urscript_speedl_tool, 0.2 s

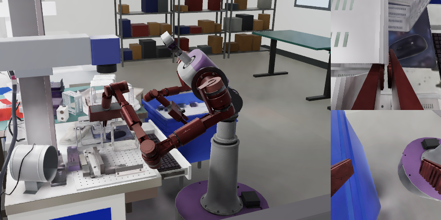R 144 924 2303, 73 69 4, 2 4 -100, 92. L -319 734 1796, -19 79 58, 94 -2 33, 3. Base. Camera 841, 0 34 94, 100 0 0

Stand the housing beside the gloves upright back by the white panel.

speedl(in_tool([0.000, 0.000, 0.000, 0.00, 0.00, 0.00]), a=5) # right
rq_move(0) # right
speedl(in_tool([-0.008, 0.002, 0.009, 0.00, 0.00, 0.00]), a=5) # left
rq_move(255) # left
set_base([0.000, 0.000, 0.00])
